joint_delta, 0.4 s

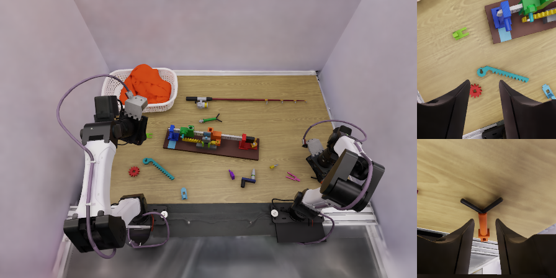R joints -32 80 41 -49 2 -59, 143 -433 28, 0 -3 -100, 46 -89 3, 29. L joints 6 60 63 -57 19 23, 249 291 213, 60 -26 -76, -40 -92 1, 41. Camera -183 49 938, 49 -1 -87, -1 -100 1

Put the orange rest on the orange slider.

R483517475526503483501 L500500500500500500501
